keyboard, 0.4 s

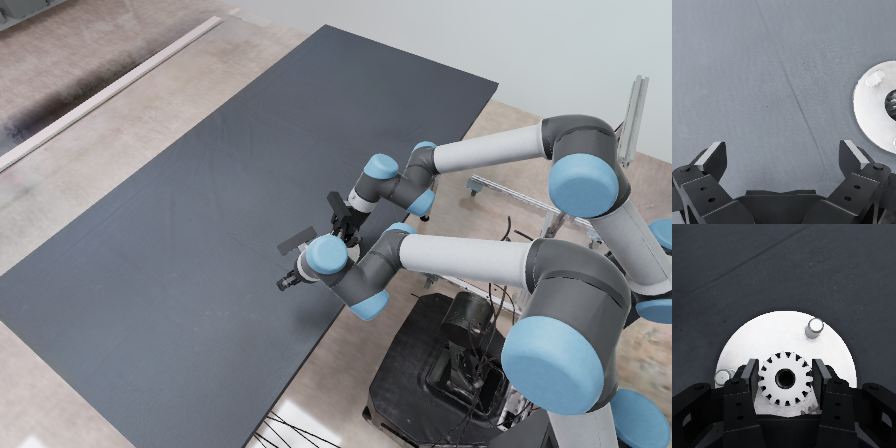R 3 1022 702, -40 90 -18, -41 0 91, 40. L -93 949 549, -27 90 36, 80 0 59, 85. Camera 1081, 0 80 60, 100 0 0

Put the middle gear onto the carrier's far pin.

R> a11 r11 w1 x40 L> x1
